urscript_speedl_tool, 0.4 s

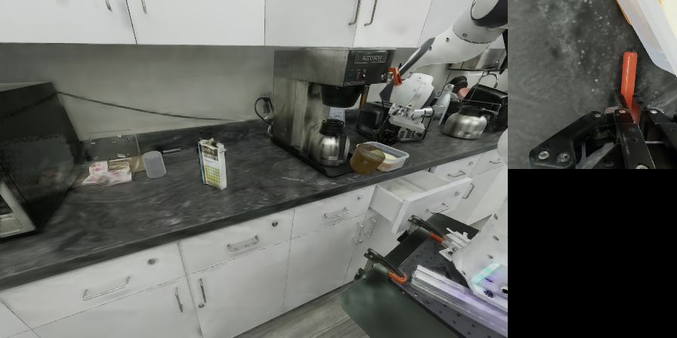R 606 402 922, -24 97 4, -95 -24 20, 11. Camera 619, 0 48 88, 100 1 0

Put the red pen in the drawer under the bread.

speedl(in_tool([0.009, -0.042, -0.153, 0.04, -0.01, 0.09]), a=5)
rq_move(254)
